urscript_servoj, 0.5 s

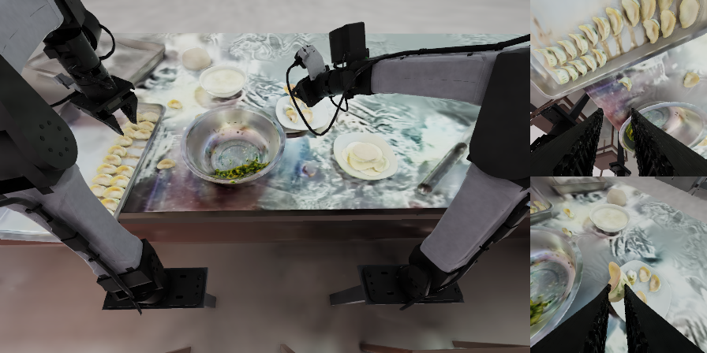R joints 20 109 80 -10 -15 -18, 486 -57 150, 62 50 -61, 67 -73 9, 19. L joints 14 105 102 -88 0 -47, 323 366 177, -1 0 -100, 88 -48 -1, 39. Camera -59 51 541, 54 -2 -84, -2 -100 1
servoj([0.3488, 1.9025, 1.3887, -0.1700, -0.2640, -0.3155]) # right
rq_move(203) # right
servoj([0.2499, 1.8400, 1.7884, -1.5299, -0.0024, -0.8220]) # left
rq_move(148) # left

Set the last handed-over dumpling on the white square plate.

servoj([0.2214, 2.0162, 1.5908, -0.3436, -0.2886, -0.4449]) # right
rq_move(206) # right
rq_move(146) # left
